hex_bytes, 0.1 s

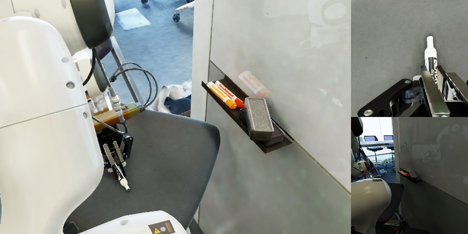R -153 783 666, 29 84 -46, -85 0 -53, 17. Camera 765, 0 66 75, 100 0 0

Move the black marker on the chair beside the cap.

82A7E67627A37C58C7FEF
